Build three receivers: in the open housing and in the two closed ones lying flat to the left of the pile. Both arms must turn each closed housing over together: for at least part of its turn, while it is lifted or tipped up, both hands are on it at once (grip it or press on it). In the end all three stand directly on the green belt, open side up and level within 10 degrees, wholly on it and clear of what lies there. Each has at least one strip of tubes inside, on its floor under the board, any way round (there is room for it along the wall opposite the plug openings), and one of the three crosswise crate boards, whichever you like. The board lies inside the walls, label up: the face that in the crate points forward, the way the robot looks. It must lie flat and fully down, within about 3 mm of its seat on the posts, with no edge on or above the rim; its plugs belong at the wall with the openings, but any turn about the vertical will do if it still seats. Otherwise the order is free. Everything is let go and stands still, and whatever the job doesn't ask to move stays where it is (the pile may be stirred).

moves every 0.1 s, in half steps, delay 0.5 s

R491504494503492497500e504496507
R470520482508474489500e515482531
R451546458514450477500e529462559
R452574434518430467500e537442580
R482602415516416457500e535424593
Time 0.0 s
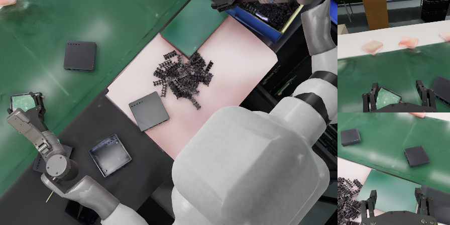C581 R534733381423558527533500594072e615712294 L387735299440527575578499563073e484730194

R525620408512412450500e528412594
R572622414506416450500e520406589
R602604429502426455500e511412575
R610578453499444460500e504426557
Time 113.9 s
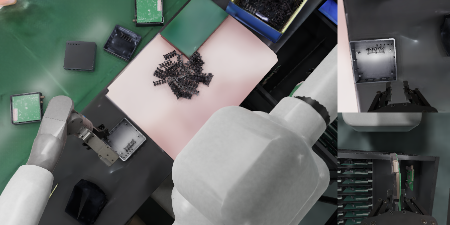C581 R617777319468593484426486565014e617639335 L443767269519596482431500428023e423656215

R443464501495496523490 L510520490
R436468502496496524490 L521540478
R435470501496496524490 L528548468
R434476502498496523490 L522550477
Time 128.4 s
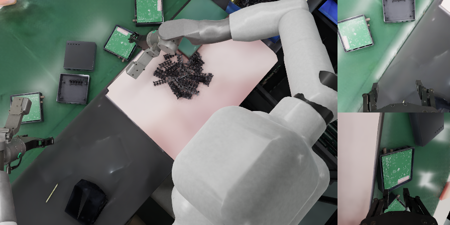C581 R467778361449582527427442537028e575694344 L396750271502597525600500492072e423659186

hold
hold
R507500501e507496501
R524498504499496501500e527490504
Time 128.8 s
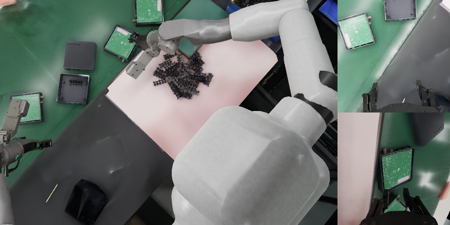C581 R467778361449582527427442537028e575694344 L396749270502597525600500492072e423658185

R548494502500490503500e550478506
R571490502499488504500e572464506
R590484493497486503500e588452504
R604478484496484501500e596438499
R610470470493484504500e600426491
R613460459492484506500e600414483
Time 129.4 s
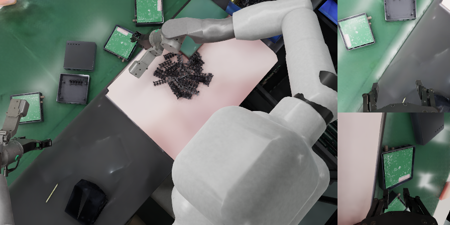C581 R471777361446581525427441535028e581691344 L396749270502597526600500492072e423658185

R611454446490484504500e592406475
R604450436489486503500e580404469
R592448431487488502500e566406464
R578450434487490502500e552412464
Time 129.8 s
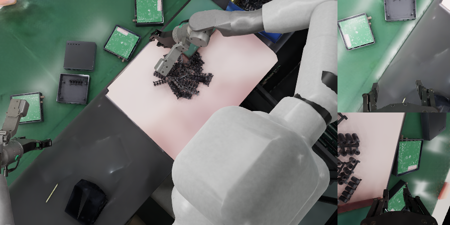C581 R490772359441579517426439528028e598679344 L396749270502597526600500492072e423658185

R560454441489492503500e538426467
R542462454492494503500e524442473
R524478470494496500500e512464484
R510492487e504486493
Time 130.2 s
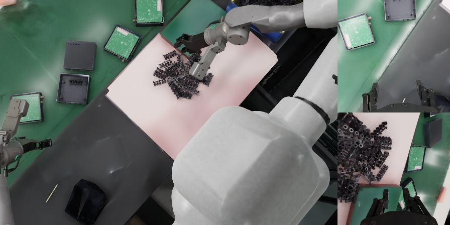C581 R511761347437578504425438526028e614661338 L396749270502597526600500492072e423658185

R503498494
hold
hold
hold
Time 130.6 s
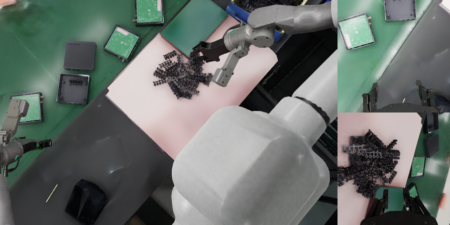C581 R520754337436577497425439526028e621649333 L396749270502597526600500492072e423658185

R547534506494510489500e503492497
R679608523484534462500e505470489
R847662527476558430500e504444482
R762608512485538446500e501458487
R804566491488538441500e494454492
R706536491491528461500e494470494
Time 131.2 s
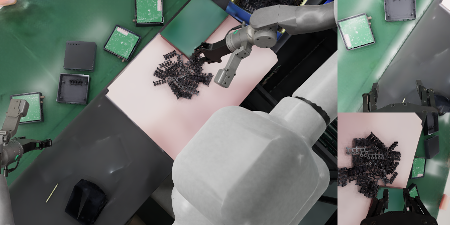C581 R528759338440580497424444533028e621645332 L396749270502597526600500492072e423658185

R774514485494532446500e490460493
R730492481497528458500e490466496
R657490488498514470500e491478497
R534498494498502493500
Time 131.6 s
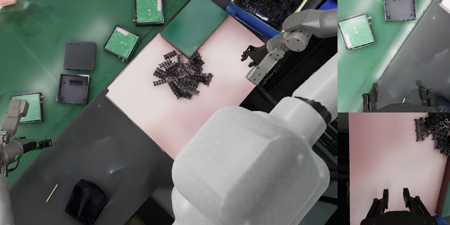C581 R578778341471596501423476559028e621639330 L396749270502597526600500492072e423658185

hold
hold
hold
R494530506503500503500
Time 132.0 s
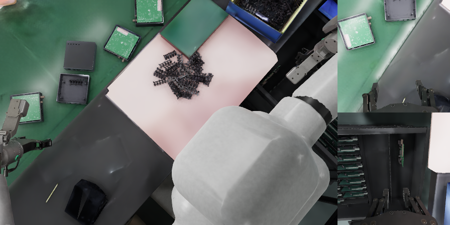C581 R621779338499600500431499572028e620633329 L396749270502597526600500492072e423658185

R489558511506500506500
R487560507504500504500
R487560510504500504500
R486566514506500506500
R489562511506500506500
R489562509
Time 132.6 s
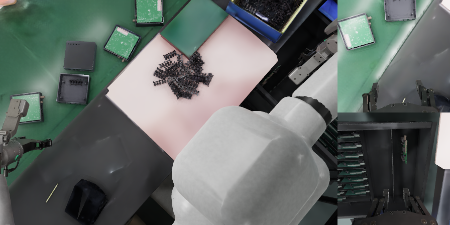C581 R620784339498600502431497572028e620637331 L396749270502597526600500492072e423658185

R489566511503500503500
R487560510
R492562509
R490568510501500501500
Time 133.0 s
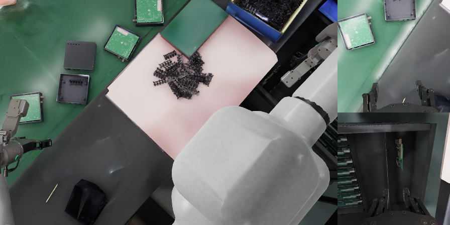C581 R617798342494600506431491572028e619652334 L396749270502597526600500492072e423658185

R489560509
R490562507
R490568510
R489562509
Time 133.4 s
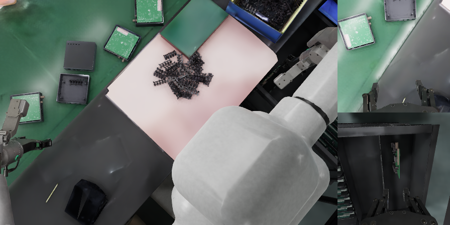C581 R615809344493599507431490572028e618663336 L396749270502597526600500492072e423658185

R492562509
R492568509
R492562506
R497550503
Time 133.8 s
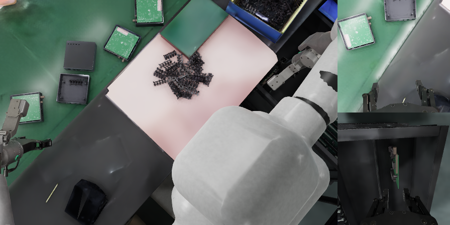C581 R612823346492599508431489572028e614676336 L396749270502597526600500492072e423658185

R503546503
R501528499500500500472
R501508499500500500472
R501500501500500500484
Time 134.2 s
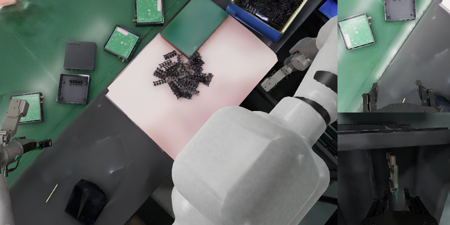C581 R610835347492599508431489572028e609689333 L396749270502597526600500492072e423658185

R500500503500500500486
R500500503500500500486
R499500499500500500486
R501460499
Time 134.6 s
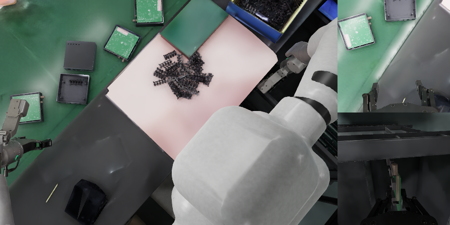C581 R610841347492599508431489572015e606696331 L396749270502597526600500492072e423658185

R503418497
R511398497
R513400487
R515402484
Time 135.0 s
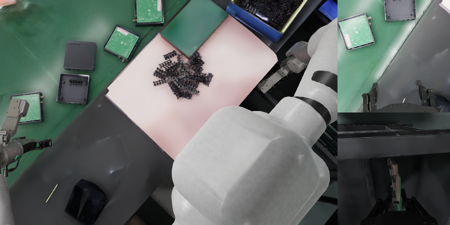C581 R610840347492599508431489572015e608691332 L396749270502597526600500492072e423658185

R517402486
R511442491
R503482497
hold
